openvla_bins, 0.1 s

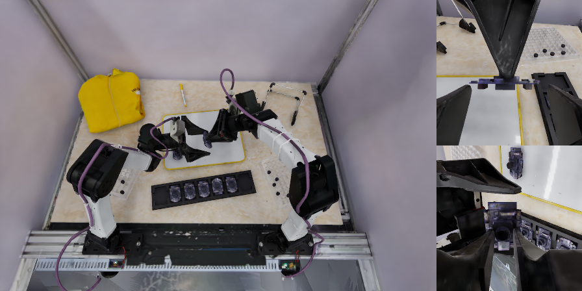R -25 -30 867, -74 9 67, 66 30 69, 22. L -47 -13 880, 99 -12 -1, 10 86 -50, 87. Camera 931, 2 -46 -89

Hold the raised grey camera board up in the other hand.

128 128 128 128 128 128 0 128 128 128 128 128 128 255
